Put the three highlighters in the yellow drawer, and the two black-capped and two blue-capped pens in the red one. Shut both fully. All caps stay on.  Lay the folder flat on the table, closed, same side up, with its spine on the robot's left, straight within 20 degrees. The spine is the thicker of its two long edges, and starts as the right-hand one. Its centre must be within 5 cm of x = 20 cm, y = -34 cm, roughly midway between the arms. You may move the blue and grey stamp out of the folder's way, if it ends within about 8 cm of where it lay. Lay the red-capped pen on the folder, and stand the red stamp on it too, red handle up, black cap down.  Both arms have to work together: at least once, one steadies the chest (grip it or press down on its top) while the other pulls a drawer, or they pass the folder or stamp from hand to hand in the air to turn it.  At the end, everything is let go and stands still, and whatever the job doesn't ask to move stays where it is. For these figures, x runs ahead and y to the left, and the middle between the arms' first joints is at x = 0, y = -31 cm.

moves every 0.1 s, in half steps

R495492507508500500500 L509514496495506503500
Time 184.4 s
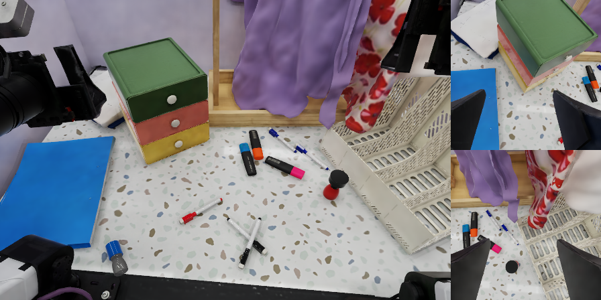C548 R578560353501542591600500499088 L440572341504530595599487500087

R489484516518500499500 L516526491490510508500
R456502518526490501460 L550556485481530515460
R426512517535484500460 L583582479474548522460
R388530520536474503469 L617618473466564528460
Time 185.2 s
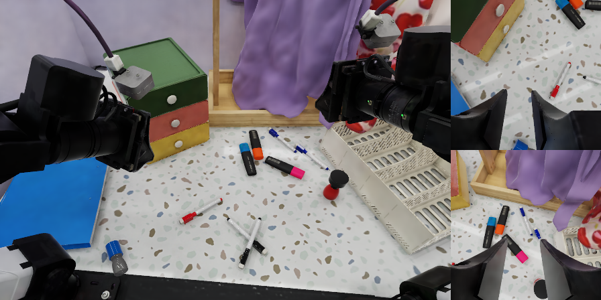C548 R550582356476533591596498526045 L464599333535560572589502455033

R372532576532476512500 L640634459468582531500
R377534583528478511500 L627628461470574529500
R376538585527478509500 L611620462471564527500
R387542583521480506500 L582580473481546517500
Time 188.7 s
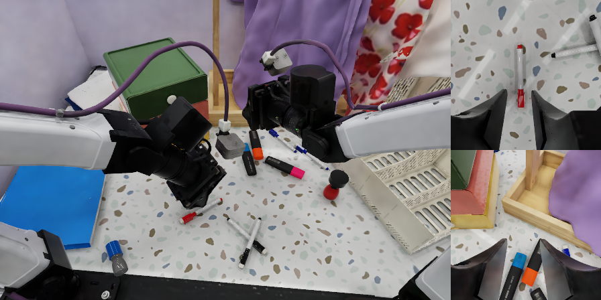C548 R516605377455524586588497547045 L489627325544584532555503417033

L525548517505498495500
L513576508500498502500
L498594498494498509500
L491582496494496509500
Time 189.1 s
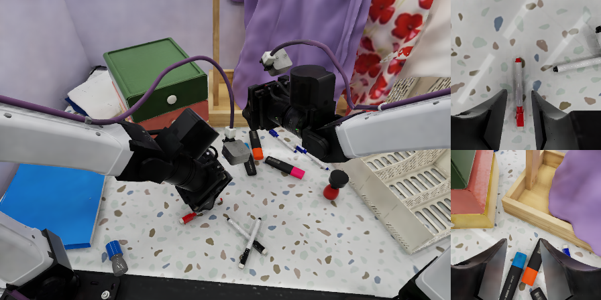C548 R516606377455524586588497547045 L493635327546583533555503416033

L491564496495496507500
L491544496497496506500
L489536496497496506500
L485532493497496506500
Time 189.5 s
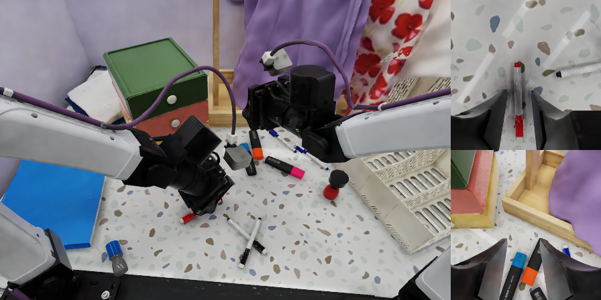C548 R516606377455525586588497547045 L494638327546583533555503416033

L483532493497496507500
L481532490495496507500
L481530490494496509500
L481530490494496509500
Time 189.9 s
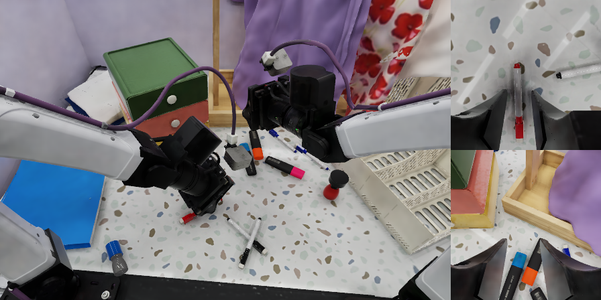C548 R516606377455525586588497547045 L494638327546582533555503416033

L481530490495496507500
L481528490497498507468
L485518493497498506468
L489512496497498506480
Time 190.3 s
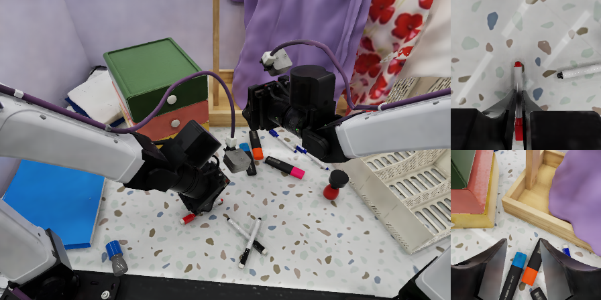C548 R516606377455525586588497547045 L493640327545583532555502417008

L485514493497500507492
L485514493497500506492
L487514493497500506492
L485514493497500506492
L485514493497500507492
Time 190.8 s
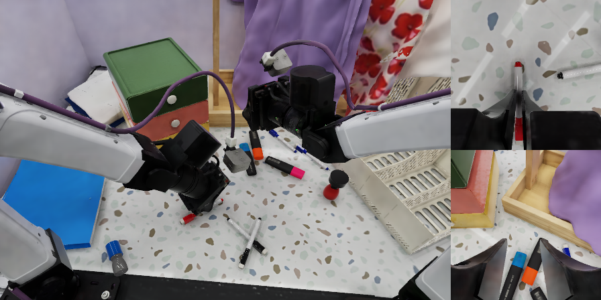C548 R516606377455525586588497547045 L493640327546583533555502417009

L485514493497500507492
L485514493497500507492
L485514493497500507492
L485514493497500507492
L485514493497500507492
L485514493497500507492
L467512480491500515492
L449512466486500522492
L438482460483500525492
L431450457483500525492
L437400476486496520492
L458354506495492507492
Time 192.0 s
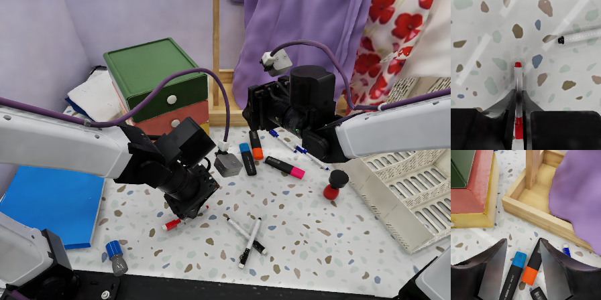C548 R516606377455525586588497547045 L485635321536590526556502417009

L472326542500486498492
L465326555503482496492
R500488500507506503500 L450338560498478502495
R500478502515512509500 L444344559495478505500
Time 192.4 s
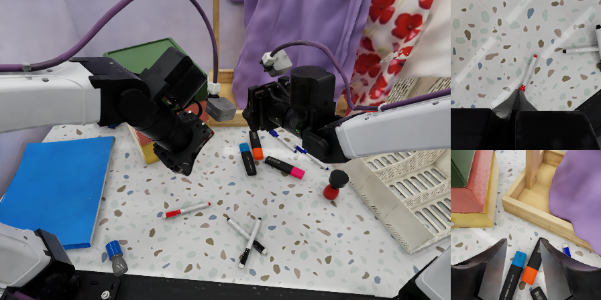C548 R517606377455525586588497547045 L483609333535587534566503425000

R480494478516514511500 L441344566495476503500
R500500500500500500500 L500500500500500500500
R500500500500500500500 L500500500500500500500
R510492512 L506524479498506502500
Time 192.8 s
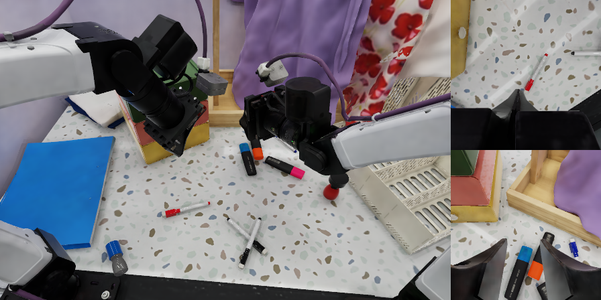C548 R515609374455525586588496547045 L480605336530589533570503428000

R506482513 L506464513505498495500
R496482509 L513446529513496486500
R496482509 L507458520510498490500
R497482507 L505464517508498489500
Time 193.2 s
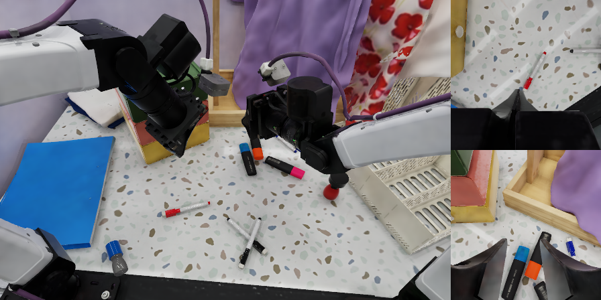C548 R516609374456525586589496546045 L480603336530589534570503428000

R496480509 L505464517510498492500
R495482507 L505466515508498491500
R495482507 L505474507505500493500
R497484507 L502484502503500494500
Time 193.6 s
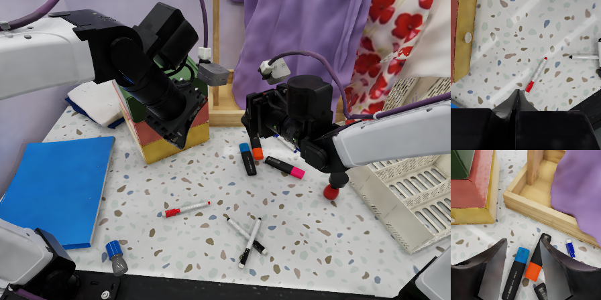C548 R516608375456524587589496546045 L481600339532587537571504429000

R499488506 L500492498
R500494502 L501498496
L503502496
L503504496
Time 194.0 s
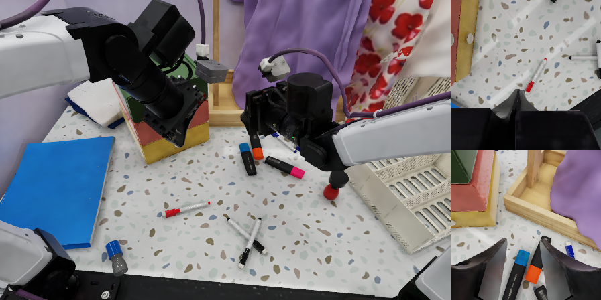C548 R515607375456523587589497546045 L481599339533587538571504430000

L502504498
L500504498
hold
R498500500498498500500 L512504502505510497500
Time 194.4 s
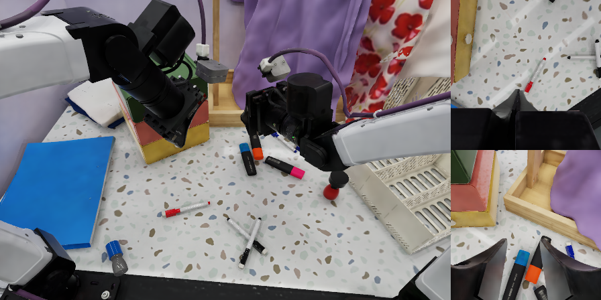C548 R515607375456523587589497546045 L481599338534586537571503429000

R498502500496496497500 L521506508509520494500
R497496506 L527532497514534490532
R498486512500496500500 L525558484514546490532
R500484512 L514596460511554494526
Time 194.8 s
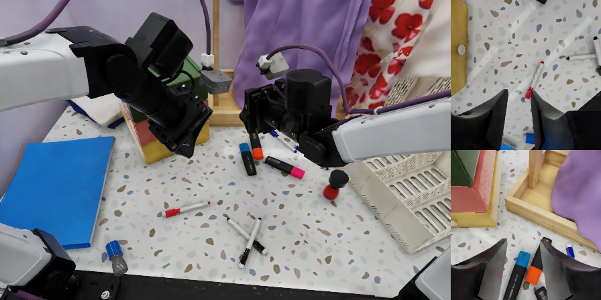C548 R515606376455524586588497547045 L483604337541584535561503421031

R504488513 L510612449511558496500
R505496507 L504614446507552497500
R503500505 L500604445504546499500
L507570463505536497500
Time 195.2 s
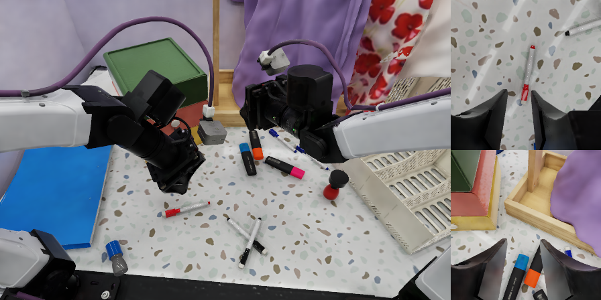C548 R515605377454523586588497547045 L479623328546585524543502410032

L509544473505528497500
R504502503 L513518486505518497500
R504500503 L512508492505512497500
L508508489502510498500
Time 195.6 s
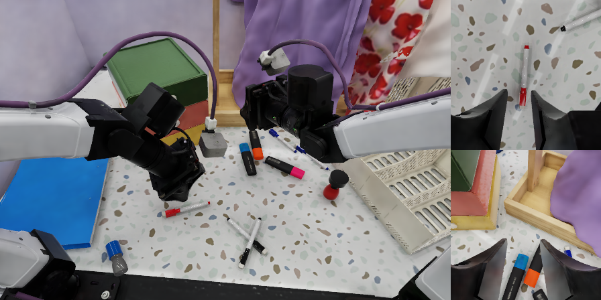C548 R515605377454524586588497548045 L480625327549584523538503407032

L504510489500508500500
L503512486498508500500
L503512486498508502500
L501510486498506502500
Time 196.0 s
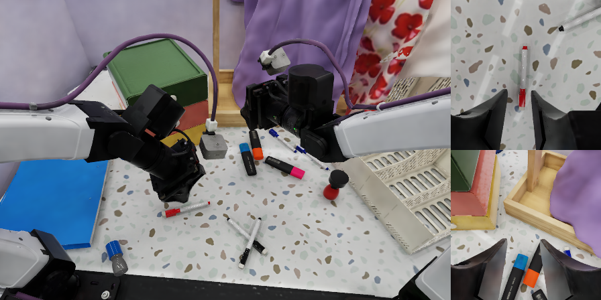C548 R515605377454524586588497548045 L480626327550584522536504407032

L501506492
L499504496
hold
hold
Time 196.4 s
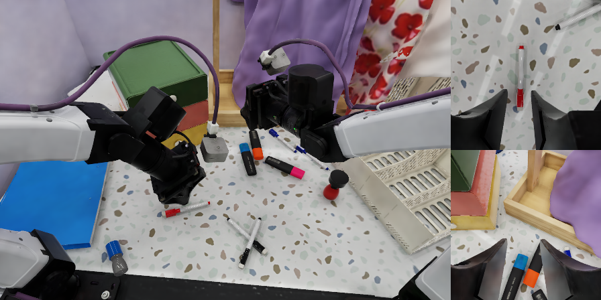C548 R515605377454524586588497548045 L480626325550584521534503406032

hold
L508504510505500497500
L517504517507500493500
L521526518507500493500
L521546516505500497500
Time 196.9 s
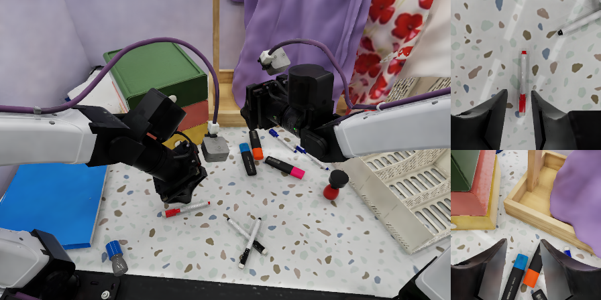C548 R515605377454524586588497548045 L482628327552582523534505406032

L515566507500502502500
L510572500497500504500
L508556501498500502500
L507540503500500502500
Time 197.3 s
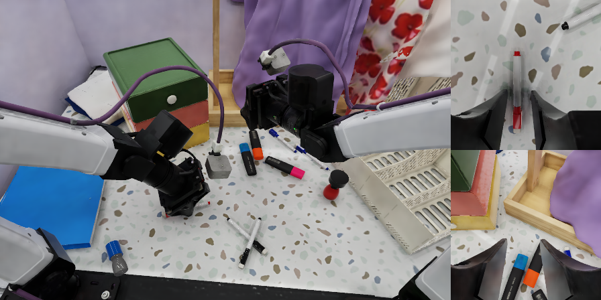C548 R515605377454524586588497548045 L482639325549585519532503405032

L507522507
L507514507
L502512502
L500512500
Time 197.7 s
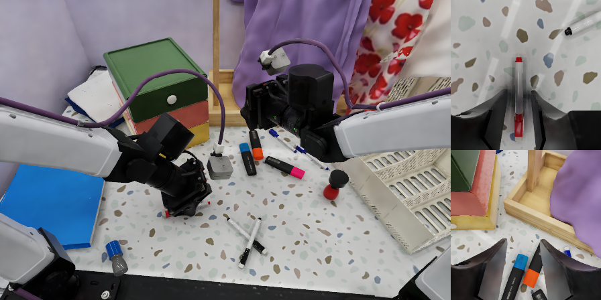C548 R515605377454524586588497548045 L483640326551583521532504405032

L496512497
L494514497497498506500
L494512497497498506500
L494512497497498506500
L494512497497498506468
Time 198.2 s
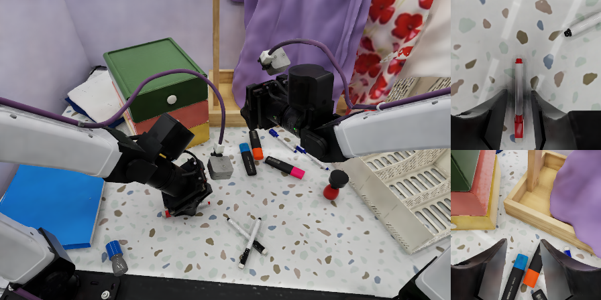C548 R515605377454524586588497548045 L483640326552583520532504405026

L494512497497496506468
L492512499497496506480
L490512500497496506492
L490512500497496506492
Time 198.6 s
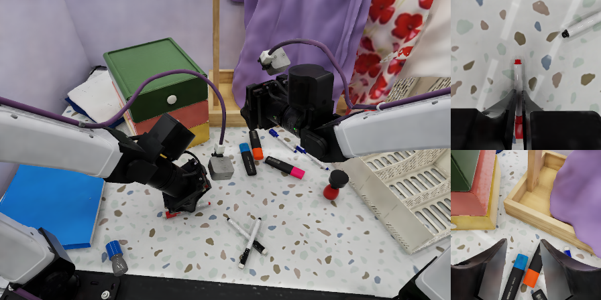C548 R515605377454524586588497548045 L484640326552583520531503405009

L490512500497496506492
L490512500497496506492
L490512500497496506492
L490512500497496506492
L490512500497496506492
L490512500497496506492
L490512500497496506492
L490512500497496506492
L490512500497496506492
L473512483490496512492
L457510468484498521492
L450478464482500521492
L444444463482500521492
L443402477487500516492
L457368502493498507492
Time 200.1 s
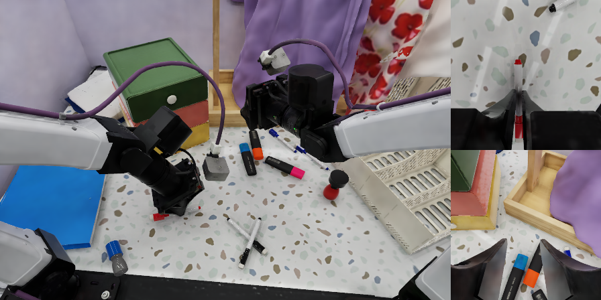C548 R515605377454524586588497548045 L479636321545588513530499405009

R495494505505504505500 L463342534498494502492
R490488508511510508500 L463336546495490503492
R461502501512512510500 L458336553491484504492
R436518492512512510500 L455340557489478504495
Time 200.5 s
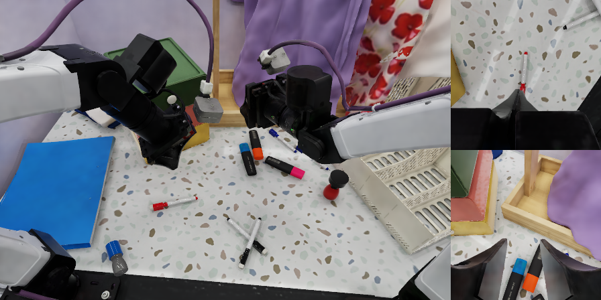C548 R513605378457520588589496545045 L476606334547586522538503407000

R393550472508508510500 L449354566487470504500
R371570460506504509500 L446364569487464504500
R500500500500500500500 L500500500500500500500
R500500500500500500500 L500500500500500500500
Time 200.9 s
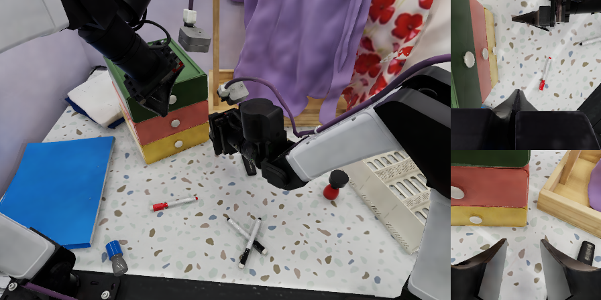C548 R496618371452523585587495550045 L473588348545584530550504413000

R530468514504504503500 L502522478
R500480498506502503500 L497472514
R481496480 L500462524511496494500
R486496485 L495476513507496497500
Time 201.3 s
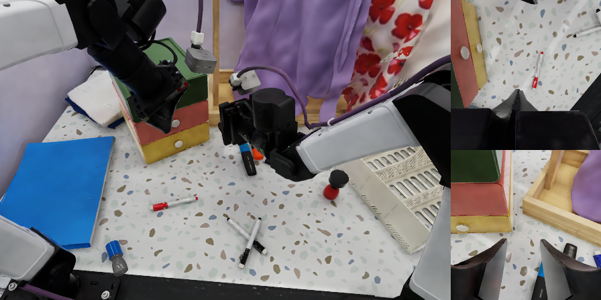C548 R502614375456522587589496546045 L474594343544587524546502411000

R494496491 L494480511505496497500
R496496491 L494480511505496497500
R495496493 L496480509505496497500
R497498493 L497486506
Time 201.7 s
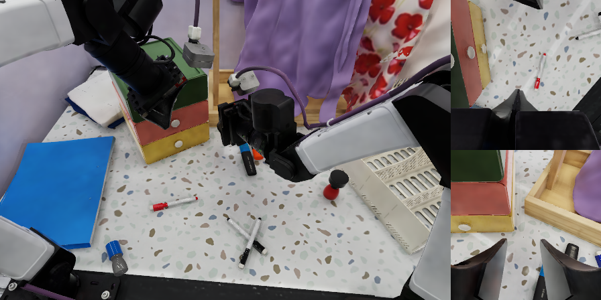C548 R501614374455522587588496547045 L473592344544586526547503412000

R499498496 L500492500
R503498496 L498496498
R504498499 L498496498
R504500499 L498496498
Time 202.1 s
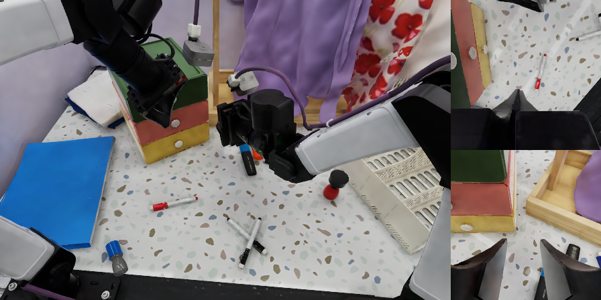C548 R501614374455521587588496547045 L473592345545585527547503412000

R504500499 L498496498
L499498496
L499498496
R502496500
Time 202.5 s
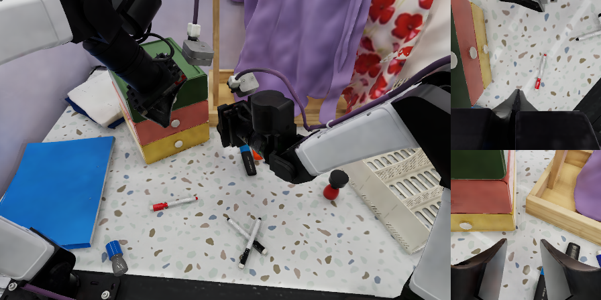C548 R501614374455521587588495547045 L473591345545585527547503412000

R502496500
R502494500
R502496500
R500496500
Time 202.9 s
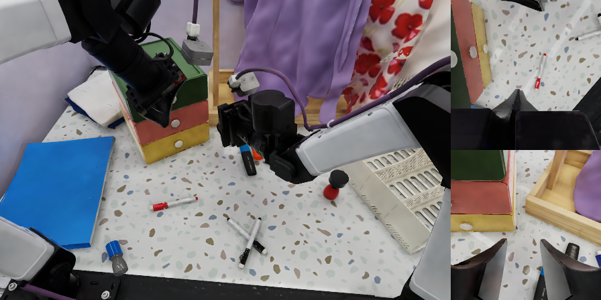C548 R501614374455521587588495547045 L473591344545585527547503412000

hold
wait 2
L508504510507504497500
L517508517514506492500
L521540508516512491532
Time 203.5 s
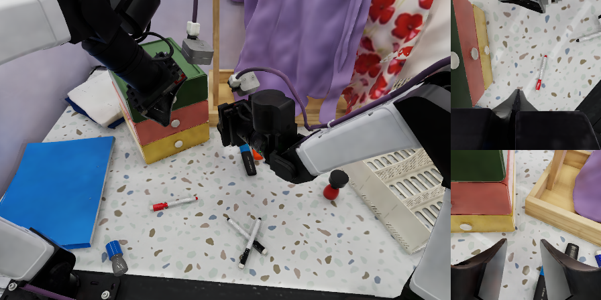C548 R501613374455521587588495547045 L474592345546584529547504412003

L521574494518516491532
L513620464511522494526
L512646447507524495500
L509646439502526498500
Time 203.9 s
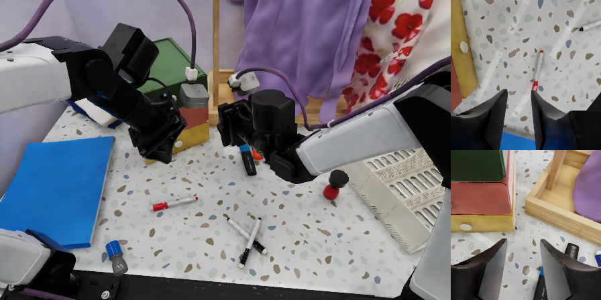C548 R501613374455521587588495547045 L472608338547584526543504410032

L509634441500524498500
L511592461502520498500
L513560476505516497500
L515526495507512495500
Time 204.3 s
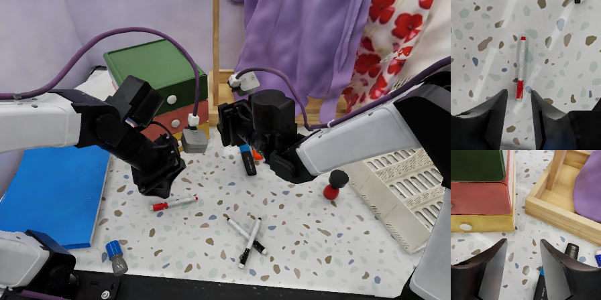C548 R501613374455521587588495547045 L470626329547586519535501406032

L514512501507508495500
L513508498505508497500
L509510496503508496500
L507512493502508498500
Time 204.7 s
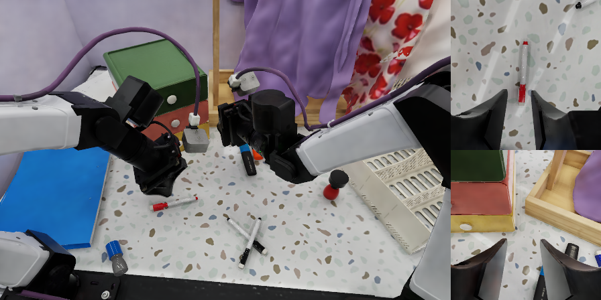C548 R501613374455521587588495547045 L471625330548585520535503406032

L506512491500506498500
L505510493
L505506495
hold
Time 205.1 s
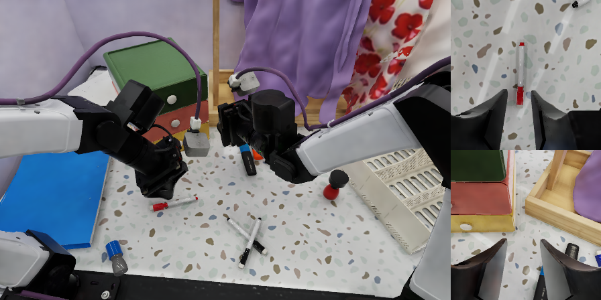C548 R501613374455521587588495547045 L472627329550585519532503405032

hold
hold
hold
hold
L506500511505500497500
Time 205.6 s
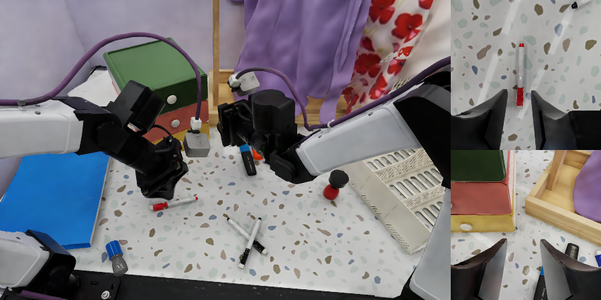C548 R501613374455521587588495547045 L472627329550584520532503405032

L516500523511500494500
L520524522509500496500
L519546516505502497500
L513566505500502502500
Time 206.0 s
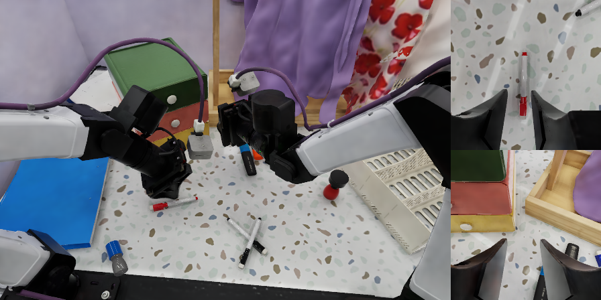C548 R501613374455521587588495547045 L474631330552583521531505405032

L508570500495500503500
L506554501
L505540505500498502500
L503526505
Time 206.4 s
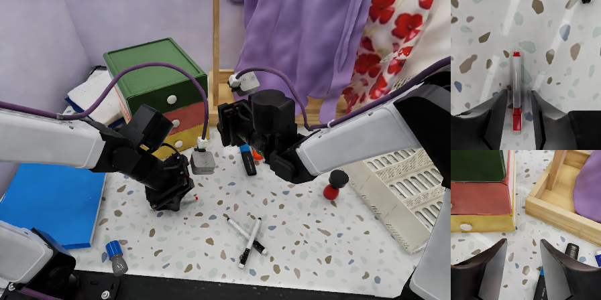C548 R501613374455521587588495547045 L474639329551584518529503404032

L503516505
L501510504
L497508506
L497508504497496504500
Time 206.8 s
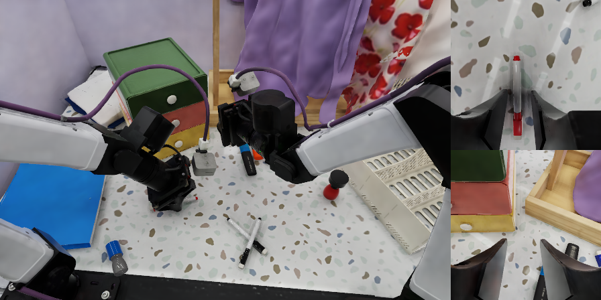C548 R501613374455521587588495547045 L475640329552583519528504404032

L496510501497496504500
L496510501495496503500
L496508501497496504500
L494508501497496504468
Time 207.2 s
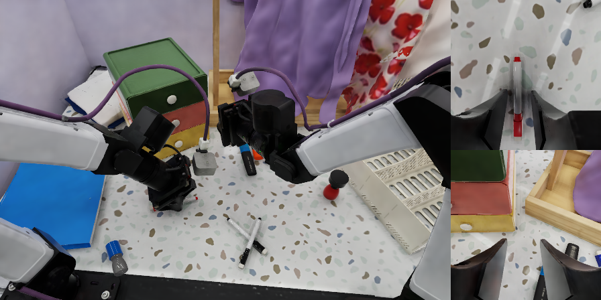C548 R501613374455521587588495547045 L475640329552583519529504404026

L494508501497496506468
L492508500497496506481
L491508502499496506492
L491508502499496506492
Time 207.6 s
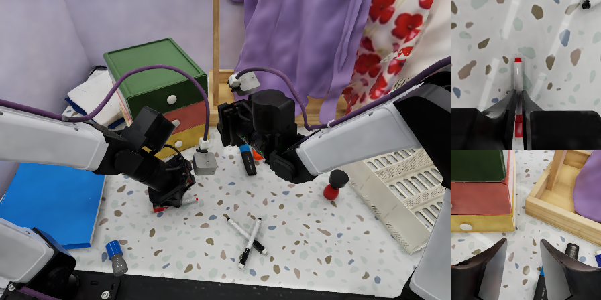C548 R501613374455521587588495547045 L476640329552583519529503404009

L491508502499496506492
L491508502499496506492
L491508502499498506492
L491508502499498506492
L491508502499498506492
L491508502497496506492
L491508502497496506492
L491508502499496506492
L491508502499498506492
L492508500499498506492
L485506493494498509492
L479506484492498511492
L473492481490498512492
L470480478490498512492
L469460480490498510492
L473440491497498506492
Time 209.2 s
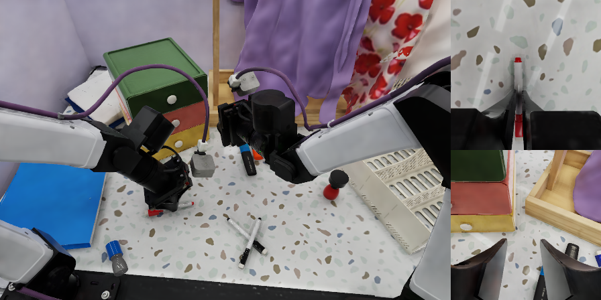C548 R501613374455521587588495547045 L473639326549586514529499404009

L484426507504498501492
L491424517509498498492
L491442515506498499492
L490458510504498499492
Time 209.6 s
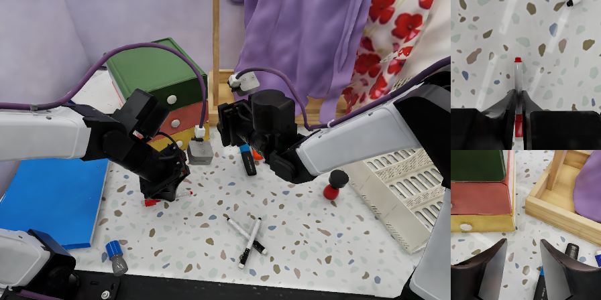C548 R501613374455521587588495547045 L473630327550585517529501404009

L491472506
L493476507
L496476509
L498476510506500499492
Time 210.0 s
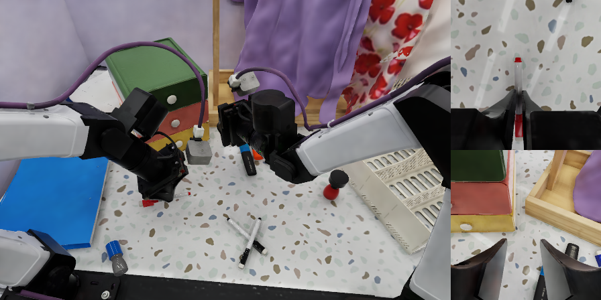C548 R501613374455521587588495547045 L472630326549585516530500404009

L498476512506500499492
L500476512507500497492
L500478512507500497492
L499488508
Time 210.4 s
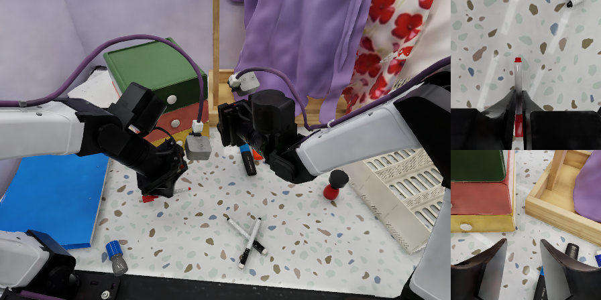C548 R501613374455521587588495547045 L472627328551584518530503405009

L498496502
hold
hold
hold
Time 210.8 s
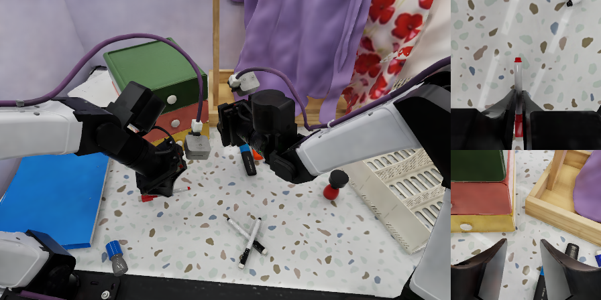C548 R501613374455521587588495547045 L472627328550584518529503404009

hold
L486496487493496507492
L473492472484492511492
L462458477483484513492
L457428482483476513492
